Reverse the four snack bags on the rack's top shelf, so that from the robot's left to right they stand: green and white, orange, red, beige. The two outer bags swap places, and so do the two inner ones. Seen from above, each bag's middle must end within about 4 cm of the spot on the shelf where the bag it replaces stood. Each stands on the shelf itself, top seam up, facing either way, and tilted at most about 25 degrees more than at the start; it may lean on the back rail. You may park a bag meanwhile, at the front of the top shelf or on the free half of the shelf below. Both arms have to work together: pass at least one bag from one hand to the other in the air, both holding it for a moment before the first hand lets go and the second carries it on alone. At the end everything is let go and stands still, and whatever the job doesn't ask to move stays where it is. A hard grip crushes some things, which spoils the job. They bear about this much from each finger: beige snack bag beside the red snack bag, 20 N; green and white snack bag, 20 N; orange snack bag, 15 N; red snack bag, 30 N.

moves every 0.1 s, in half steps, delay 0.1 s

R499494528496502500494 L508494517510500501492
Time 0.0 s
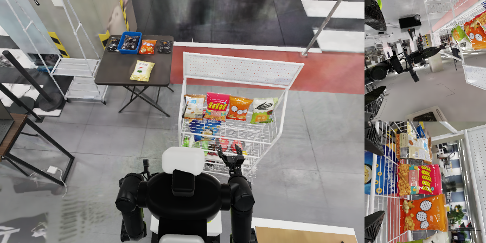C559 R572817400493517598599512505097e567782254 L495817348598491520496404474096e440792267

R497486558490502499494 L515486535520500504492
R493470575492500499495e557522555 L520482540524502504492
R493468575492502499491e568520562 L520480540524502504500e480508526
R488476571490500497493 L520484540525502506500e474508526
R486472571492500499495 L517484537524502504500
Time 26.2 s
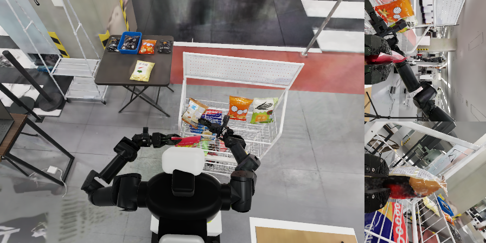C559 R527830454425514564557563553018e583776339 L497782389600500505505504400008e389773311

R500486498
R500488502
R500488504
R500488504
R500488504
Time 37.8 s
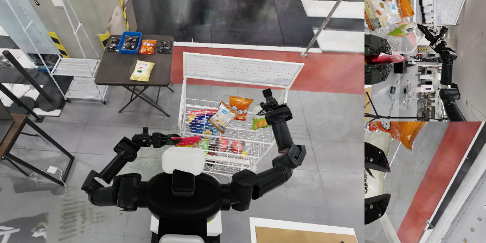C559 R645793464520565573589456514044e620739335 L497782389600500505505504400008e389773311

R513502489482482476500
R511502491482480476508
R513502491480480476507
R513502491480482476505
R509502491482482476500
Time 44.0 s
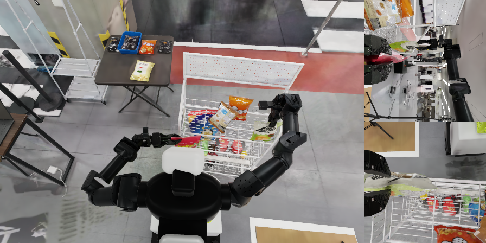C559 R642800420500600494509506599024e615725345 L497782389600500505505504400008e389773311

R500500500500500500490
R502500500500500500491
R500500500500500500493
R500500500500500500495
hold
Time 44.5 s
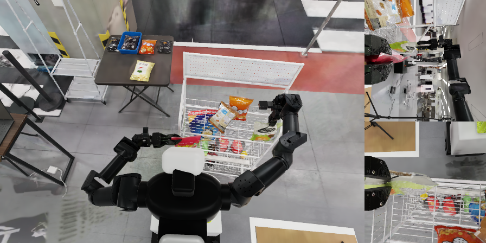C559 R642800420500600494509506599012e615725345 L497782389600500505505504400008e389773311

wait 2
R500496500
R500492502
R498488504
R500486504
R500490504
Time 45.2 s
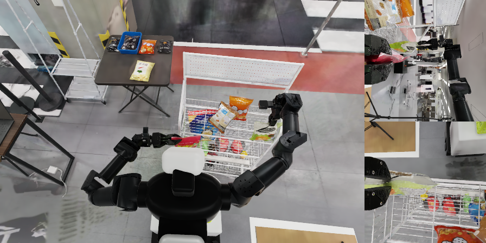C559 R642799420500600493509507599011e615725345 L497782389600500505505504400008e389773311

R500494502
hold
hold
hold
hold
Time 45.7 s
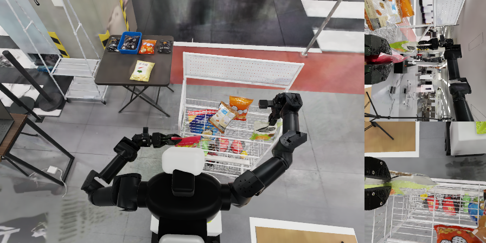C559 R642798420500600493509507599011e615724345 L497782389600500505505504400008e389773311

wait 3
R475492490
R448484479502498500500
R430480476504494502500
R444486485502494502500
R446486485502496500500
R440484479504498500500
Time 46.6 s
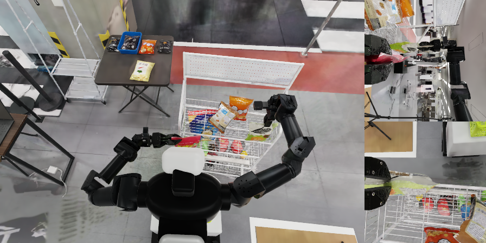C559 R631794415500600495509505600011e623723334 L497782389600500505505504400008e389773311

R432480478504494500500
R453486486
R449488490
R439488489502498500500
R427486488504496500500
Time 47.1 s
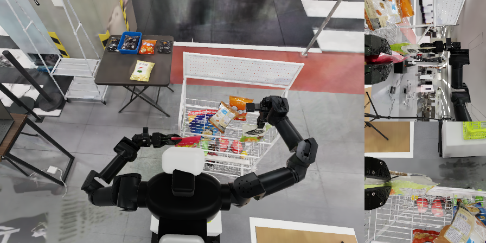C559 R617790411500600497507503600011e626721329 L497782389600500505505504400008e389773311

R451490492
R450494498502496500500
R438496502504498500500
R422494503504496502500
R448496503
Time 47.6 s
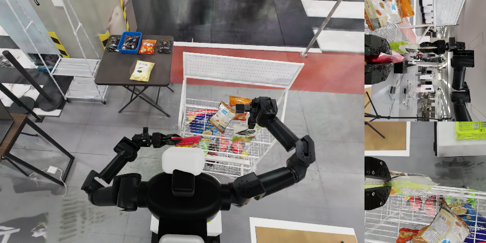C559 R602788410500600500506500600011e626721330 L497782389600500505505504400008e389773311

R449498509502496500500
R437500512504498500500e485490529
R421500511504494500500e479488534
R452500506
R451502508
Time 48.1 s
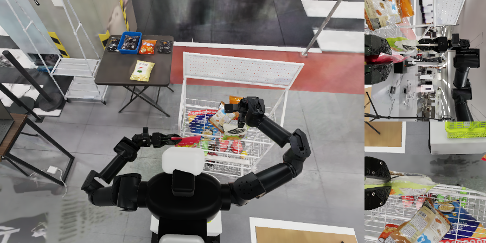C559 R587788412500600502503498600011e622720336 L497782389600500505505504400008e389773311

R439502511502498500500
R423502513504496500500
R451500508
R451500508502496500500
R439500511
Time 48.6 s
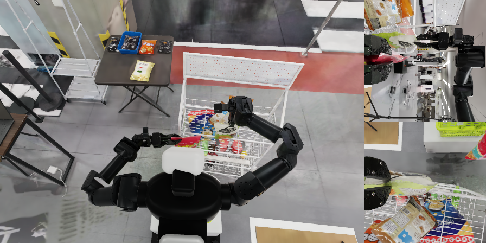C559 R573788414501600504502496600011e617720343 L497782389600500505505504400008e389773311

R425502513504496500500
R453502508e476488524
R453502508e474486524
R441500513504498500500
R425500513
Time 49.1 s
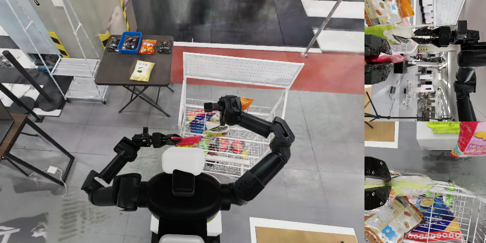C559 R558788416501600506501494600011e609718351 L497782389600500505505504400008e389773311

R452500506
R453502514502498500500
R444502523
R428502523504496500500
R455502516
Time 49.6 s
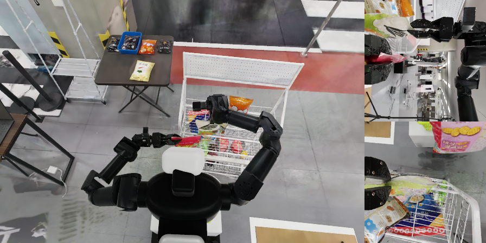C559 R543788420500600508499492600011e598719359 L497782389600500505505504400008e389773311

R462502527
R458502546504500500500
R448500553
R469502535
R482502544504498500500
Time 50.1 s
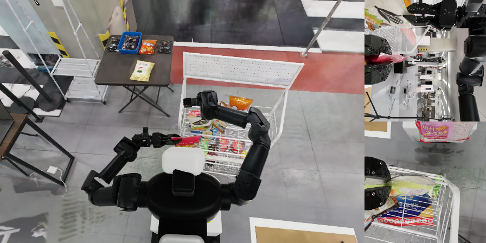C559 R531788429500599511497489599011e586719366 L497782389600500505505504400008e389773311

R484502564
R480504572504498500500
R490504547
R496510545
R493516561502500502500
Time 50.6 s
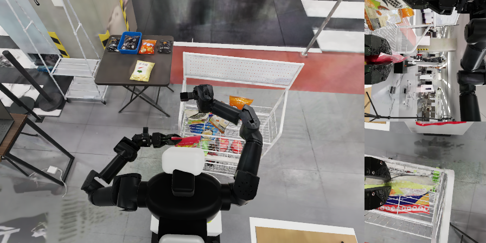C559 R527788442500599513495487599011e576720369 L497782389600500505505504400008e389773311

R494518567504500502500
R504530562
R509542559502500500500
R512536543
R510530525
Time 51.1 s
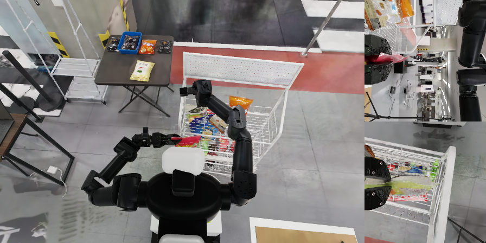C559 R526795457499599516494484599011e562724371 L497782389600500505505504400008e389773311

R506528520
R503520530504498504537
R502508544509498509537
R504508550521500508535
R506518550533502505518
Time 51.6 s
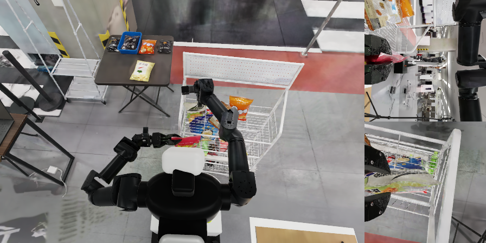C559 R527798466496597522493478597040e554726371 L497782389600500505505504400008e389773311

R500512544532498503508
R489502537528496501500
R490496525518498502500
R498470500504500502512
R503438490500500500512
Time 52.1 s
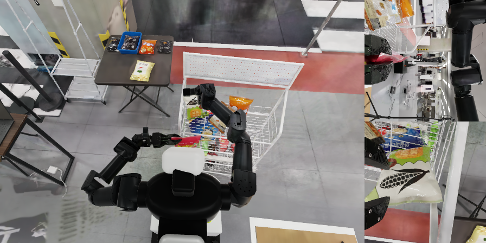C559 R528798476494590543494456590054e565730370 L497782389600500505505504400008e389773311

R498448496502498500509
R496482498
R498506496
R502506498
R502506498
